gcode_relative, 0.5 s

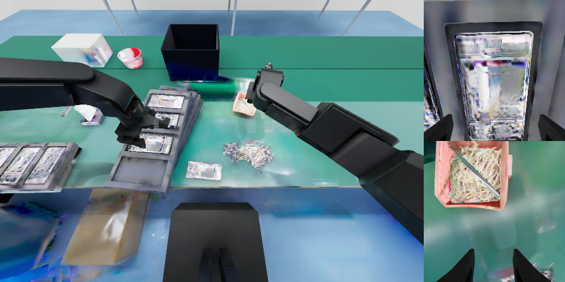R 636 -166 166, 39 -12 -91, -30 -95 -1, 34. L 456 245 186, 0 0 -100, -99 11 0, 76. Base. Camera 217 23 573, 49 0 -87, 0 -100 0

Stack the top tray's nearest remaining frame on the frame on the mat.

T1 G91 G1 X0.0 Y0.0 Z0.0 A0.0 B0.0 C0.0 S34.3
T2 G91 G1 X-4.6 Y1.3 Z-10.0 A0.3 B0.9 C0.2 S77.2
